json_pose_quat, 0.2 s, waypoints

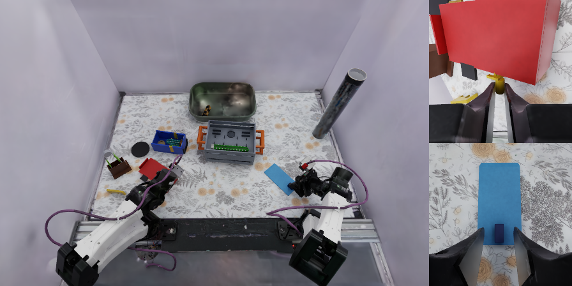R 183 -286 69, 65 53 -54, 63 -78 0, 40. L 167 300 73, 66 16 -73, -45 -70 -56, 12. Camera -196 38 975, 54 1 -84, 0 -100 -1
{"right": {"position": [0.183, -0.286, 0.069], "rotation": [0.162, -0.827, -0.292, -0.453], "gripper": 0.040}, "left": {"position": [0.167, 0.300, 0.073], "rotation": [0.207, -0.871, 0.328, -0.301], "gripper": 0.012}}

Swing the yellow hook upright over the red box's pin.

{"right": {"rotation": [0.160, -0.825, -0.294, -0.456], "gripper": 0.041}, "left": {"position": [0.163, 0.300, 0.067], "rotation": [0.125, -0.895, 0.334, -0.267], "gripper": 0.000}}
